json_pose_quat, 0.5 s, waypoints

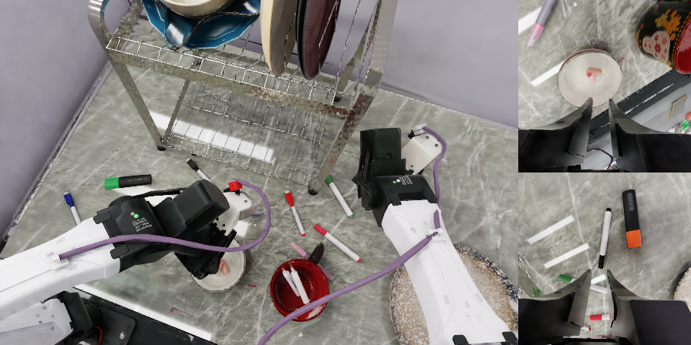R 469 -174 80, 58 -28 -76, -44 -90 -1, 27. L 195 93 101, 11 -40 -91, -42 -85 32, 28. Camera 169 -9 760, 32 11 -94, 33 -94 0
{"right": {"position": [0.469, -0.174, 0.080], "rotation": [0.074, 0.915, -0.211, 0.336], "gripper": 0.027}, "left": {"position": [0.195, 0.093, 0.101], "rotation": [0.187, 0.957, -0.200, 0.097], "gripper": 0.028}}

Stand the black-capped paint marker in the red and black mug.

{"right": {"position": [0.480, -0.182, 0.069], "rotation": [0.105, 0.896, -0.252, 0.350]}, "left": {"rotation": [0.185, 0.958, -0.197, 0.096]}}
